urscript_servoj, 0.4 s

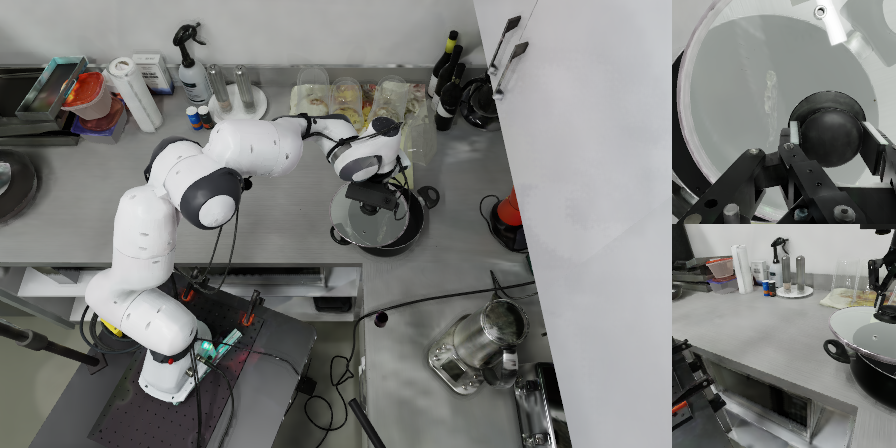R joints -9 32 -27 -99 16 126 -43, 546 -350 190, -6 1 -100, -3 100 2, 46. Camera -99 -479 1332, 43 16 -89, 35 -94 0
servoj([-0.1549, 0.5648, -0.4712, -1.7365, 0.2717, 2.1962, -0.7583])
rq_move(121)

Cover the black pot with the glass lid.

servoj([-0.2151, 0.6911, -0.4616, -1.5625, 0.2956, 2.1475, -0.7855])
rq_move(237)
